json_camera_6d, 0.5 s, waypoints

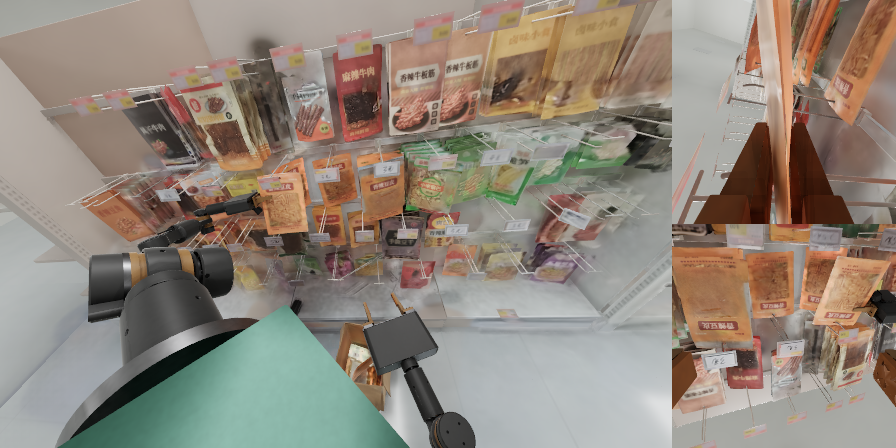R 118 209 607, -26 -61 74, -95 29 -10, 72. L -260 -104 888, 98 -20 -5, -2 -33 94, 4. Base. Head 49 43. Camera 1356, -16 -77 -62
{"right": {"position": [0.118, 0.209, 0.607], "rotation": [0.149, 0.737, 0.659, -0.953, 0.285, -0.104], "gripper": 0.072}, "left": {"position": [-0.260, -0.104, 0.888], "rotation": [0.205, 0.921, 0.331, -0.024, -0.334, 0.942], "gripper": 0.004}, "base": [0.000, 0.000, 0.000], "head": [0.851, 0.751]}

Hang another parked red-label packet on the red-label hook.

{"right": {"position": [0.118, 0.209, 0.607], "rotation": [0.149, 0.737, 0.659, -0.953, 0.286, -0.104], "gripper": 0.072}, "left": {"position": [-0.269, -0.073, 0.836], "rotation": [0.204, 0.936, 0.287, 0.042, -0.301, 0.953], "gripper": 0.001}, "base": [0.000, 0.000, 0.000], "head": [0.849, 0.752]}
